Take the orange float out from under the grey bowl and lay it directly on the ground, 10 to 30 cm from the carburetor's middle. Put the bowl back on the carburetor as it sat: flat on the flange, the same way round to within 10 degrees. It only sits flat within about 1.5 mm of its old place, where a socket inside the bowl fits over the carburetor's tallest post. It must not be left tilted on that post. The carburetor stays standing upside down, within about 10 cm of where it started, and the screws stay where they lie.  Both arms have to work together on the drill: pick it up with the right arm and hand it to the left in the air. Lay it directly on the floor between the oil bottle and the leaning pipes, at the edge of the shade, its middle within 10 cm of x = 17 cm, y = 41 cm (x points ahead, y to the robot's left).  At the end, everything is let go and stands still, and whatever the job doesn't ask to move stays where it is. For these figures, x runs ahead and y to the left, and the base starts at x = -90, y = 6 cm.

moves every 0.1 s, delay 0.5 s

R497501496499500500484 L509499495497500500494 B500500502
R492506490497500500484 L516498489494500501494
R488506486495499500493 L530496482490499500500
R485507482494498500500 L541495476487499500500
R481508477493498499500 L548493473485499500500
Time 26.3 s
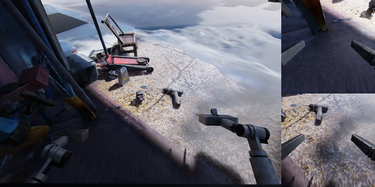C544 R596676381500567574600503497092e598636253 L401690368501567574600498500092e395638240 E500545

R477509473492498499500 L550492472484499500500
R475509470492498500500 L550492472485499500500
R475509469491497499500 L549493472485499500500
R475509469490497499500 L545494474486499500500
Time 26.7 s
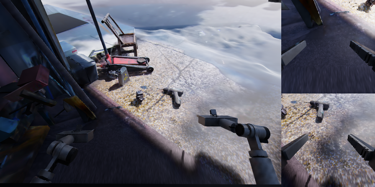C544 R593676377500570571600502498078e597636252 L412689362501576565600498501088e402638242 E500545

R474508470491498500500 L541494477487500500500
R474507470491498499500 L540495478488499500500
R475508470491497499500 L540496479488498500500
R474508470491497499500 L540497479488498500500
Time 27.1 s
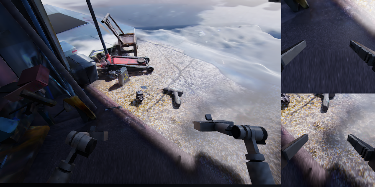C544 R582678364498579561600500503078e592637250 L437686348500590543600499502087e421635249 E500545

R474508470491498499500 L541497480489498499500
R474507470491498499500 L541499480490497499500e514488516
R475507469491497499500 L542500481490496500500e510488518
R476507471491497500500 L542504484491496500500
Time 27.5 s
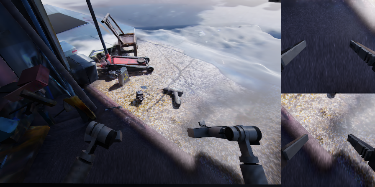C544 R572680354497586552600499507078e588637248 L453684340500596527600499504087e434631255 E500545

R486505484495499500500e491499499 L524503492496498499500e505493509
R486504485495499500500 L524504491496497500500
R483505480494499499500 L525520490495496500500
R483505481495499499500 L521531494497498499500e495498511
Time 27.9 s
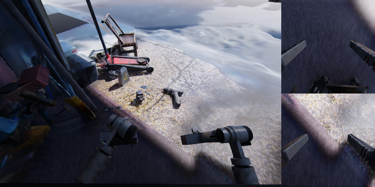C544 R561682341496592540599499512078e582637248 L472683331500599511600499509087e445624261 E500545

R488505486496499500500 L507530496e487504511
R491504489496500500500 L498524500
R495503493 L497513499
R498502498 L498504499
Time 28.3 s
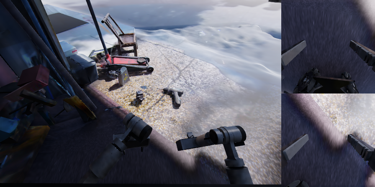C544 R555684333496595531599499515078e578637247 L486685326500600502599500514087e449619266 E500545

R499503499 L498502499
R498503498 L498501499
R498502498 L498501499
R499502498 L498502499
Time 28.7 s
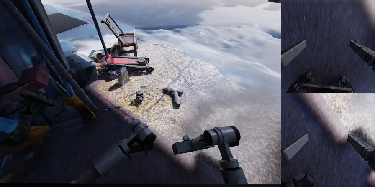C544 R550684328496596527599499517078e575636247 L490696325500600500599500516087e447619269 E500545

R499502499 L499501499
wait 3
B505500500
B510500500
B515500500
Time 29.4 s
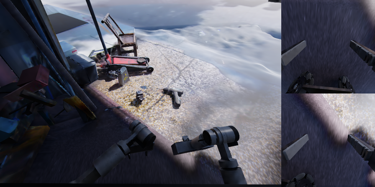C544 R550684327496597526599499516078e575636247 L490696325500600500599500516087e447619270 E500545

B517500500
B518500500
B518500500
B518500500
B518499500
B518499500
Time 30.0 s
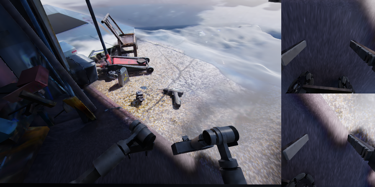C545 R551684325496597526598499518078e578636245 L491696322500600500598500517087e449619265 E500545

B518499500
B518500500
B518500500
B518500500
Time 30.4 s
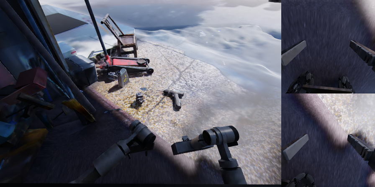C545 R556686325496597526599499517078e582638245 L496698322500600500599500516087e454621266 E500545

B518499500
B518499500
B518499500
B518499500
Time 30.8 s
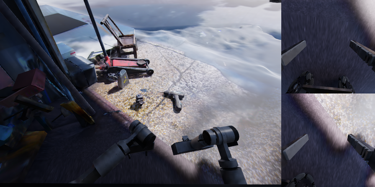C544 R550682324496597526599499517078e576633244 L491693321500600500599500516087e448616265 E500545

B518500500
B518500500
B518500500
B519499500
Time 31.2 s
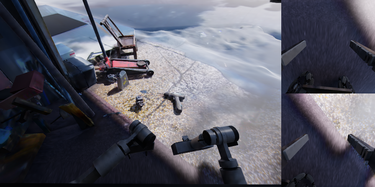C545 R550684326496597526599499516078e575635246 L491695323500600500599500515087e447618268 E500545

B519499500
B519499500
B518499500
B518500500
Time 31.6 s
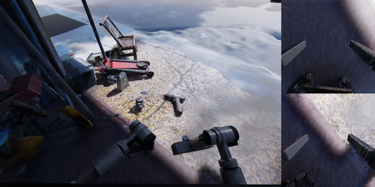C544 R551684326496597526599499517078e576636246 L491696323500600500599500517087e448619267 E500545

B518500500
B518500500
B518499500
B518499500
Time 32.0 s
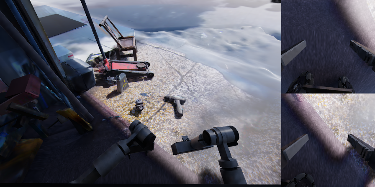C544 R554684326496597526599499517078e579635246 L494696323500600500599500516087e451619267 E500545

B518499500
B518499500
B518500500
B518500500
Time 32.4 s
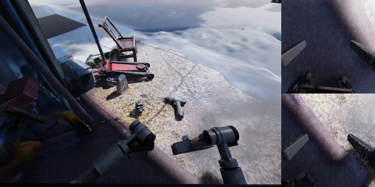C545 R550685324496597526599499516078e575637244 L490697322500600500599500515087e447620266 E500545

B518500500
B518499500
B518499500
B518499500
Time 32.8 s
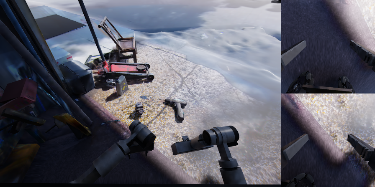C545 R553682326496597526598499517078e579633246 L493694323500600500599500517087e451617267 E500545

B518499500
B518500500
B518500500
B518500500
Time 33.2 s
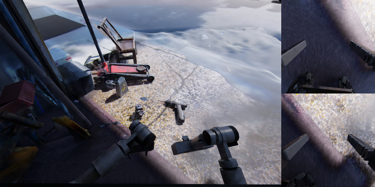C545 R553684325496597526599499517078e579635244 L493695322500600500599500516087e451618266 E500545

B518499500
B518499500
B518499500
B519500500
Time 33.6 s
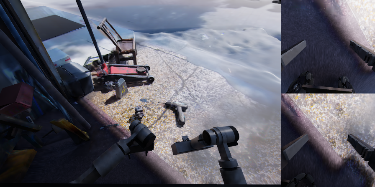C544 R559682326496597526599499517078e585633246 L500693323500600500599500516087e457616267 E500545

B519500500
B519500500
B518499501
B518499500
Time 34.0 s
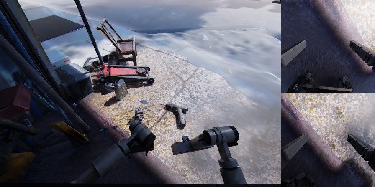C545 R555683323496597526599499516078e580634243 L495694321500600500599500515087e452617265 E500545

B518499500
B518500500
B518500500
B518500500
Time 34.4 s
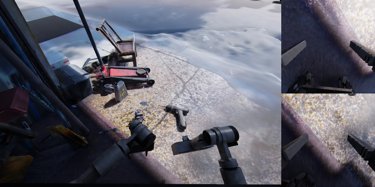C545 R552684325496597526599499517078e578635245 L492696322500600500599500516087e450619266 E500545

B518499500
B518499500
B518499500
B518499500
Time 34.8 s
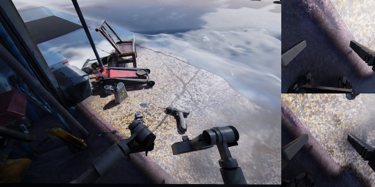C545 R552684326496597526599499516078e577636246 L492696324500600500599500515087e449619269 E500545

B518500500
B518500500
B518500500
B518499500
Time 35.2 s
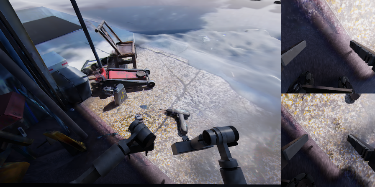C545 R552683325496597526599499517078e578635245 L492695322500600500599500516087e450618267 E500545

B518499500
B518499500
B518499500
B518500500
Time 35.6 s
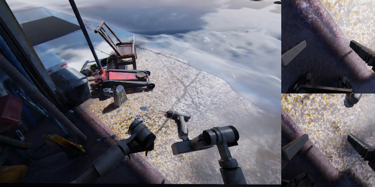C545 R551682326496597526599499517078e577634246 L491694323500600500599500516087e449617267 E500545

B518500500
B518500500
B519499500
B519499500
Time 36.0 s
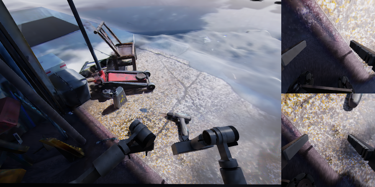C545 R553684324496597526599499517078e578636244 L493696321500600500599500516087e450619265 E500545

B519499500
B518499500
B518499500
B518500500
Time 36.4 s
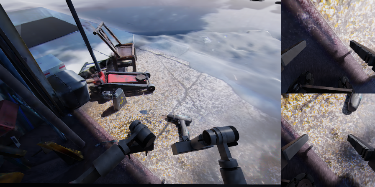C545 R552685325496597526599499517078e578637244 L492697322500600500599500516087e450620266 E500545

B518500500
B518500500
B518499500
B518499500
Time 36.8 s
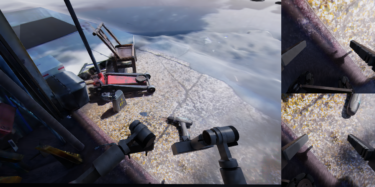C545 R552685326496597526598499518078e578636246 L492696322500600500599500517087e450620266 E500545

B518499500
B518499500
B518500500
B518500500
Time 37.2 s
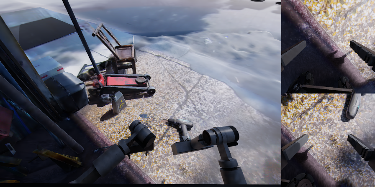C544 R551680330496597526599499517078e577631249 L491692326500600500599500517087e448615270 E500545

B518500500
B518499500
B518499500
B518499500
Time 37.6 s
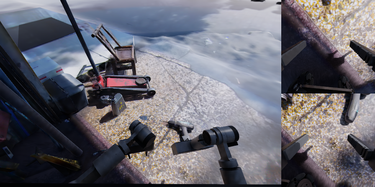C545 R554683323496597526599499517078e580634243 L494695320500600500599500517087e452618264 E500545

B518499500
B518500500
B518500500
B518500500
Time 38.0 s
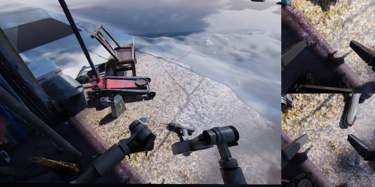C545 R555685328496597526598499517078e581636248 L495697324500600500599500517087e452620269 E500545

B518499500
B518499500
B518499500
B519499500
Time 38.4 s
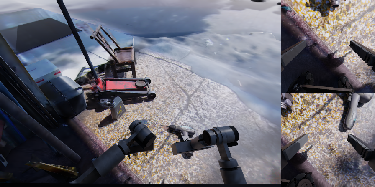C544 R554677328496597526599499517078e580629248 L494689325500600500599500517087e451612269 E500545

B519500500
B519500500
B518500500
B518499500
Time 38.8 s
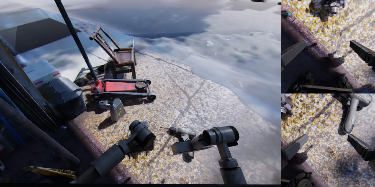C545 R553684326496597526599499517078e578635246 L493695323500600500599500516087e450618267 E500545

B518499500
B518499500
B518499500
B518500500
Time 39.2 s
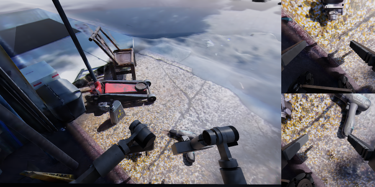C544 R551684324496597526599499517078e577635244 L492696321500600500599500516087e449619265 E500545

B518500500
B518499500
B518499500
B518499500
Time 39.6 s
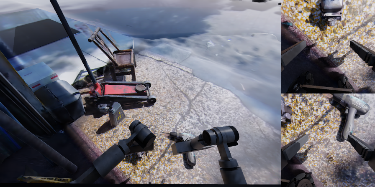C545 R552684329496597526599499517078e577636249 L492696326500600500599500516087e449619271 E500545

B518499500
B518500500
B518500500
B518500500
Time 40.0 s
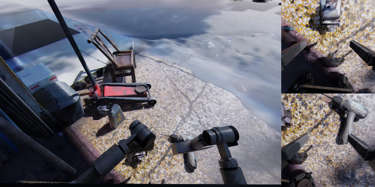C543 R551679329496597526599499517078e577631249 L491691326500600500599500516087e449614271 E500545

B518499500
B518499500
B518499500
B518499500
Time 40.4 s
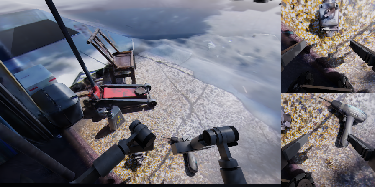C545 R552685327496597526598499517078e578637247 L492697323500600500599500517087e450620267 E500545

B518500500
B518500500
B518500500
B518499500
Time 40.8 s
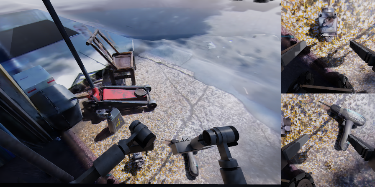C544 R554682322496597526599499517078e579634242 L494694319500600500599500516087e451617263 E500545

B513499500
B509499500
hold
hold
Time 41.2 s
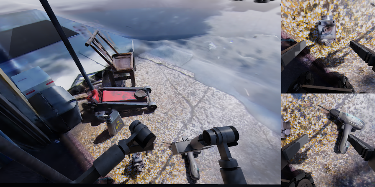C545 R554684325496597526599499517078e580635244 L494696321500600500599500516087e452619266 E500545

hold
hold
hold
L498508499
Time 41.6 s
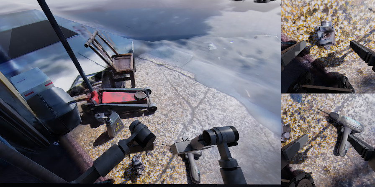C545 R553685325496597526599499517078e578636244 L493697321500600500599500516087e450620266 E500545

L497516497500499500500
L497526495500498500500
L497534496e488505506
L498529498e488503510
L498521501
L500515501
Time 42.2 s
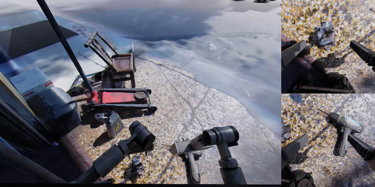C545 R552685324496597526599499517078e578636244 L492699321500600500599499516087e449620265 E500545

L500512500
L500506500
hold
hold
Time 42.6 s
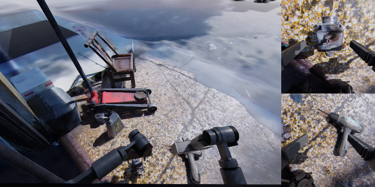C545 R552685324496597526599499517078e578636244 L491712319500600500598500518087e446622267 E500545

hold
L502500501500499500460
L504500501500499500460
L502500501500500500460
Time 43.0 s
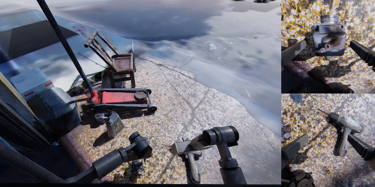C545 R552685324496597526599499517078e578636244 L491716319500600500598500518087e445621268 E500545

L500500500500500500472
L500500500500500500478
L500500500500500500478
L500500500500500500478
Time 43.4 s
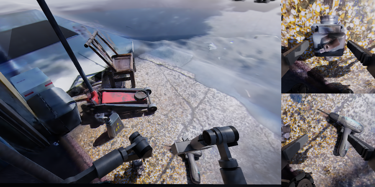C545 R552685324496597526599499517078e578636244 L491716319500600500598500519063e446621268 E500545

hold
hold
hold
L500492500
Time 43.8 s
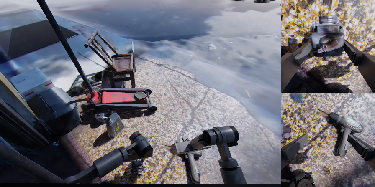C545 R552685324496597526599499517078e578636244 L491716320500600500598500519057e446621268 E500545

L500484500
L500473500
L500465499
R490500498 L490464501e490506501
R479500495 L480465503e483508503
R463500492501499500500 L463481506
R450500490 L452495509
R443500489500498501500 L445500509
